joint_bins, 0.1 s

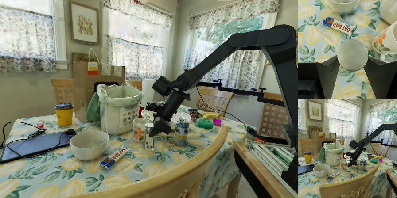R joints -27 114 69 -20 -16 -30, 417 -158 107, 49 5 -87, 11 -99 0, 39. Camera 365 348 356, 14 -97 -21, -99 -16 7

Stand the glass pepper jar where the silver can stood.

131 130 132 127 129 131 103
